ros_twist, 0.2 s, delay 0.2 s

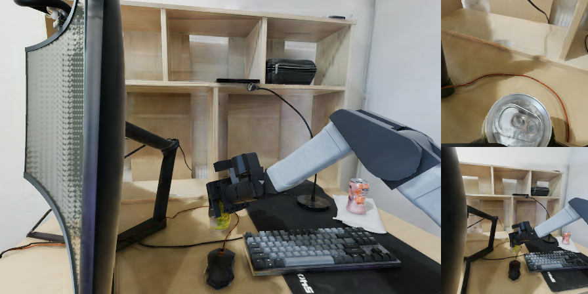R 572 291 55, 80 41 -45, 45 -89 0, 74. Camera -59 396 369, 97 -16 -16, -16 -99 1

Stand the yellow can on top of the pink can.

twist: {linear: {x: 0.000, y: 0.000, z: 0.000}, angular: {x: 0.00, y: 0.00, z: 0.00}}
gripper: {position: 0.074}
